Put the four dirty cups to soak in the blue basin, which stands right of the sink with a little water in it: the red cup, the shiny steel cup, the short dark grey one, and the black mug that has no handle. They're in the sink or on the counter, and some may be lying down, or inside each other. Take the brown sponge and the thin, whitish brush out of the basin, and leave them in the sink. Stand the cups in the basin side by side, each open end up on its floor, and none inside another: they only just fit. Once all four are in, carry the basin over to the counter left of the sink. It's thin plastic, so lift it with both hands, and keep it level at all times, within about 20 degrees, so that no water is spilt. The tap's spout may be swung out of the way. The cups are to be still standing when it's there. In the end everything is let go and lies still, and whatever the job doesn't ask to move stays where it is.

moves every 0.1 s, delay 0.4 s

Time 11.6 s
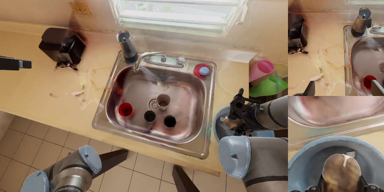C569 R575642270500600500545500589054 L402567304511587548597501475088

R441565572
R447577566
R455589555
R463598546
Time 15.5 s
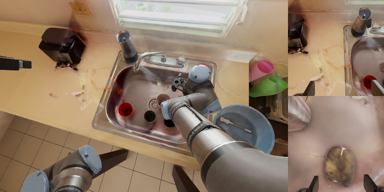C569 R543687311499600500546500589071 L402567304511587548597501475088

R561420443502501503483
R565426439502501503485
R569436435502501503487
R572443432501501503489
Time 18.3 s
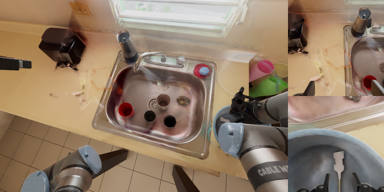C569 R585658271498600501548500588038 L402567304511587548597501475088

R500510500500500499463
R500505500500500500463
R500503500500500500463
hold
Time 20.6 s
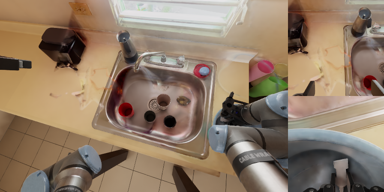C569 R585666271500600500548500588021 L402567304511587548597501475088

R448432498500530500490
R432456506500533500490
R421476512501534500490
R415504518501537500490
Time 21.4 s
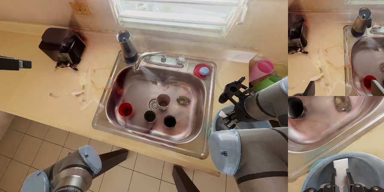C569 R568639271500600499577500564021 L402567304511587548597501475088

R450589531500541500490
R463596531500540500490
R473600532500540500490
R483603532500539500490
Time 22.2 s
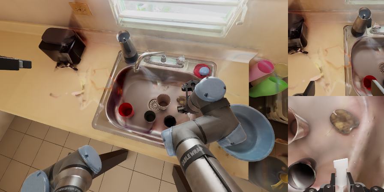C569 R538671285500600500600500503021 L402567304511587548597501475088

R500553505500506500490
R500534503
R500520502
R500510502501500500518
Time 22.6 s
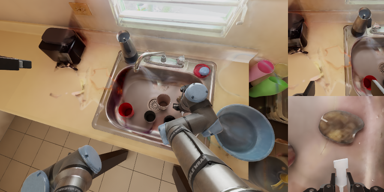C569 R537695291500600499598499478021 L402567304511587548597501475088

R500504502501500500518
R500500502501500500518
R500499501500500500518
R500500500500500500513
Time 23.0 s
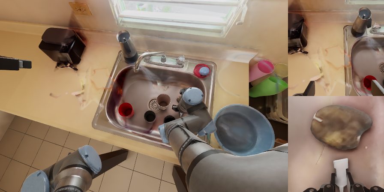C569 R537705292500600499597499474021 L402567304511587548597501475088

R500500500
hold
R500499499
hold
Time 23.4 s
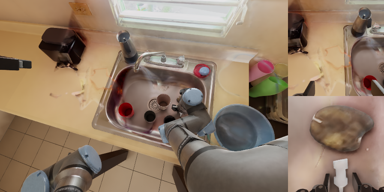C569 R537706292500600500597500474039 L402567304511587548597501475088

hold
R500485499
R500500500
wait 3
R500499500
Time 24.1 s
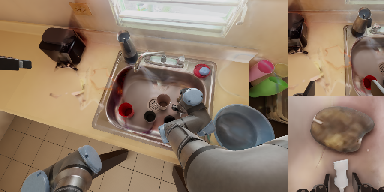C569 R537706293500600500597500474039 L402567304511587548597501475088

R500498499
R500503499
R500502499500500500494
R500500499500500500494
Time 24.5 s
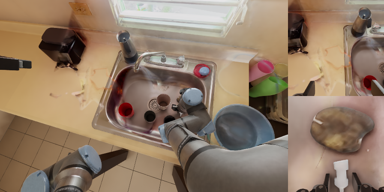C569 R537706293500600501597500474039 L402567304511587548597501475088

R500500500500500500494
hold
R500496497
R501493495
R501498495
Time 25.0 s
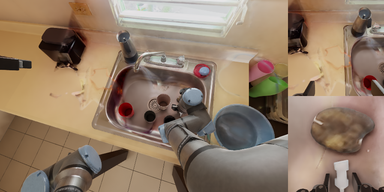C569 R537706293500600501597500474037 L402567304511587548597501475088

R501498496
R500498498
R500498499
R500498499
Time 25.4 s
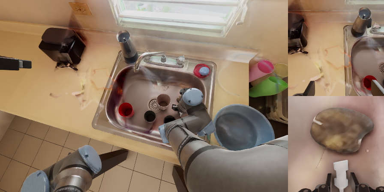C569 R537706293500600501597500474033 L402567304511587548597501475088

R500498499500500500526
R500498499500500500526
R500498499500500500526
R500498499500500500526
R500498500500500500513
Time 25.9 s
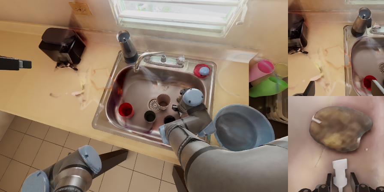C569 R537706292500600501597500474033 L402567304511587548597501475088

hold
hold
hold
hold
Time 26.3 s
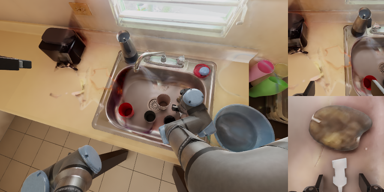C569 R537706292500600501597500474059 L402567304511587548597501475088

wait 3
R500498500
R500496500
R500492500
R500489500
R500484500
R500481499
R500482499
R500486499
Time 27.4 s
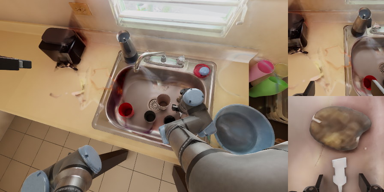C569 R537704292500600501597500474059 L402567304511587548597501475088

R500491499
R500495499
R500497499
hold
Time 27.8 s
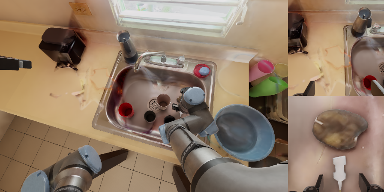C569 R537700292500600501597500474059 L402567304511587548597501475088

hold
hold
hold
hold
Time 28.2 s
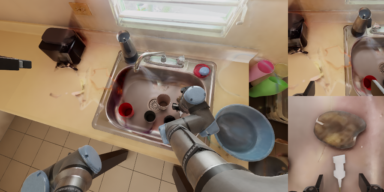C569 R537699292500600501597500474059 L402567304511587548597501475088

R500487500
R500473500
R493459488500500502487
R486448476500500503487
R475444459500499505474
R468444446500499505474
R467453445500499505484
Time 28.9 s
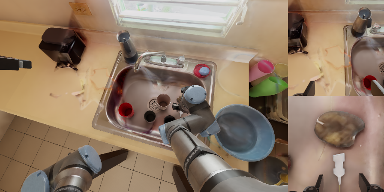C569 R537695292500600501597500474059 L402567304511587548597501475088

R470462449501499504487
R479475463500500503500
R487485476
R493492487
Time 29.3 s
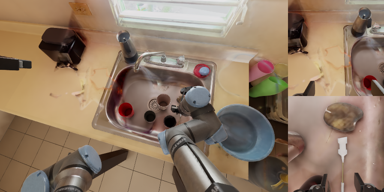C569 R531682282497600501597504474036 L402567304511587548597501475088

R496496494
R498498497
hold
hold
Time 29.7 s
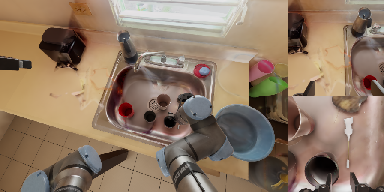C569 R526676274494600501597506475032 L402567304511587548597501475088

hold
hold
hold
hold
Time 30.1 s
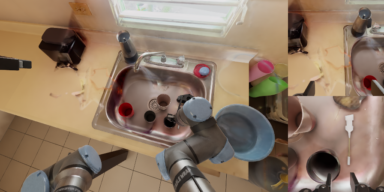C569 R525675273494600501596506474032 L402567304511587548597501475088

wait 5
R499513501
R498525501
R497538500
R497548499
R497546499
R498541499
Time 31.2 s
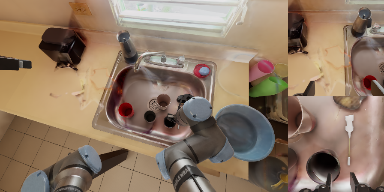C569 R525676273494600501596506474032 L402567304511587548597501475088

R499529498
R500518498
R500510498500500500468
R500505498500500500468
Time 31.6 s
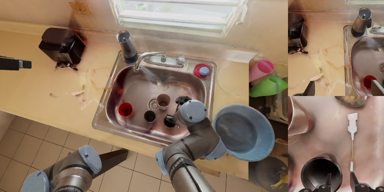C569 R524687274494600501596506474032 L402567304511587548597501475088

R500503498500500500468
R500502498
R500501499500500500481
R500500499500500500495
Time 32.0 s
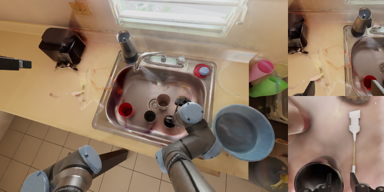C569 R524691274494600501596506474032 L402567304511587548597501475088

R500500499500500500495
R500500499500500500495
hold
hold
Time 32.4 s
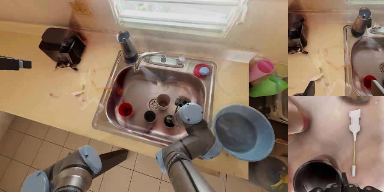C569 R524692273494600502596507474006 L402567304511587548597501475088

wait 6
R501487500
R501474500
R509452499
R518434500
R531420498
R543413497
R553410495
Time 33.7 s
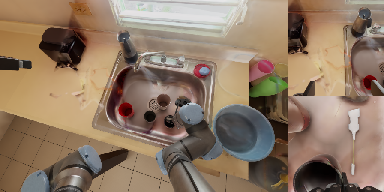C569 R524689273494600501596506474006 L402567304511587548597501475088

R559409494
R564411493
R567412493
R571414492
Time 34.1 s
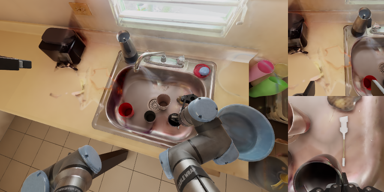C569 R531673273494600501596506474006 L402567304511587548597501475088

R574416492
R577420491
R580423491
R580434491
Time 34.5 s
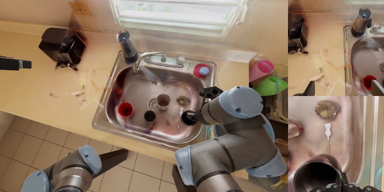C569 R548649271494600501596506474006 L402567304511587548597501475088

R579444491
R570467491
R561486492
R544507494
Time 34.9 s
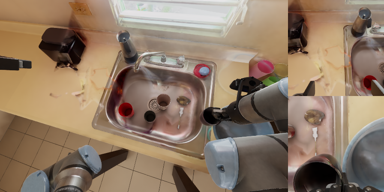C569 R566631269494600501596506474006 L402567304511587548597501475088

R530521496
R518520499
R509516499
R505510499
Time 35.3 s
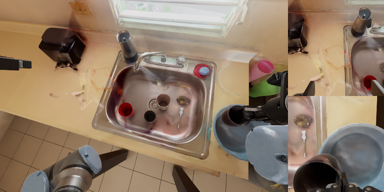C569 R582624267494600501596506474006 L402567304511587548597501475088

R502504499
R501502499
hold
hold
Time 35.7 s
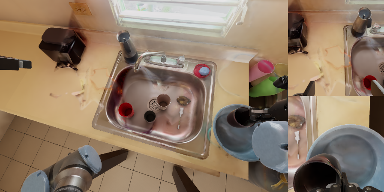C569 R587629267494600501596506474006 L402567304511587548597501475088

hold
hold
R499511500499500501495
R498523501497500502495
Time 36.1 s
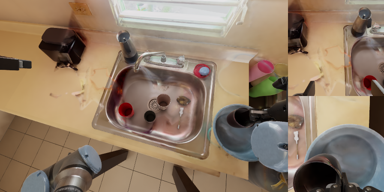C569 R587630267493600501596507474006 L402567304511587548597501475088

R498543501497500502495
R498560501497500502495
R499563500
R499561500
R499550499
R499541499
R500527499
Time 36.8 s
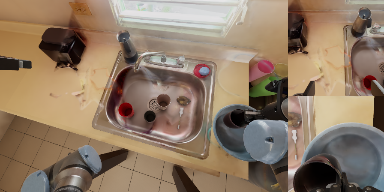C569 R587638267492600499596508474006 L402567304511587548597501475088

R500517500
R500509500500500500516
R500505500500500500516
R500503500500500500516
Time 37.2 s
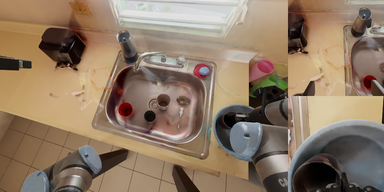C569 R586651267491600499596508474006 L402567304511587548597501475088

R500501500500500500516
R500501500500500500507
hold
hold
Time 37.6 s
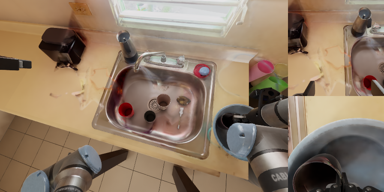C569 R586654267491600499596508474014 L402567304511587548597501475088

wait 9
R501486500
R502471500
R496461502
R490454503
R468463507500500498500
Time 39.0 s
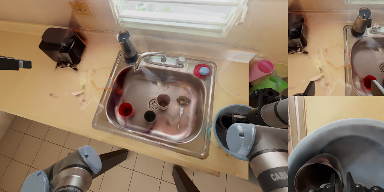C569 R586654267491600499596508474021 L402567304511587548597501475088

R448474510
R425488514500500497500
R409500517500500496500
R398511517500500496506
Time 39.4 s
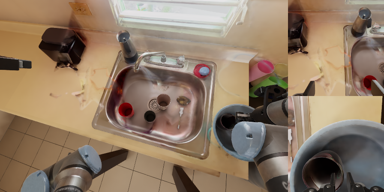C569 R586646267491600499596508474021 L402567304511587548597501475088

R392518518500500496506
R389523518501500496507
R388527518500500496507
R387530517500500496500
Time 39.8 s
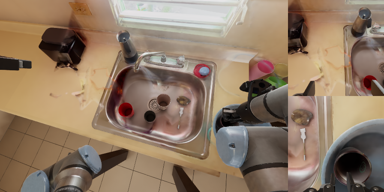C569 R570642270493600498596506474021 L402567304511587548597501475088

R388532517500500496500
R388534517500500496500
R388535519501500496500
R389538519501500497505
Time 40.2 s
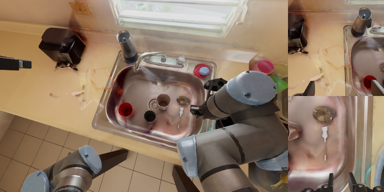C569 R544647275497600499597503474027 L402567304511587548597501475088

R389540519501500497505
R394543518501500497505
R398545517500500497505
R416544513500500497500
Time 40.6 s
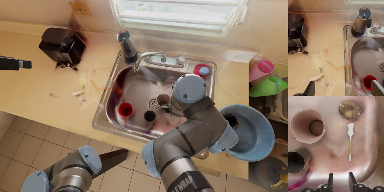C569 R514656280501600498597499474028 L402567304511587548597501475088

R433541511
R455531507
R473520504
R485512503
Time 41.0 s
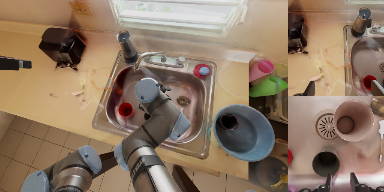C569 R489666284503600498597497474033 L402567304511587548597501475088

R493506502
R496503501
R498501501
hold
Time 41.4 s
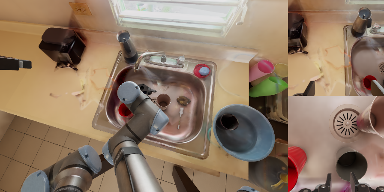C569 R479673286504600498597495474033 L402567304511587548597501475088

hold
hold
hold
hold
